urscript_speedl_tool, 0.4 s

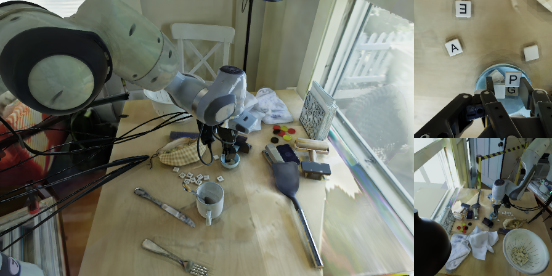R 60 645 592, 0 100 0, -19 0 98, 35. Camera 694, -1 68 73, 100 2 0

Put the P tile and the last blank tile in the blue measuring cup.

speedl(in_tool([0.000, -0.001, 0.000, 0.00, 0.00, 0.00]), a=5)
rq_move(254)
